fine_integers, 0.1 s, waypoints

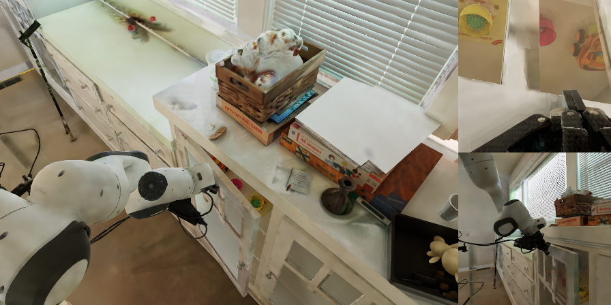R 650 -18 239, 66 0 -75, -1 100 0, 0. Camera 204 -373 1081, 54 34 -77, 53 -85 0
65035,-1836,23861,-139,24199,1,0

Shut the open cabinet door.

67727,-2706,23646,242,23439,-110,0
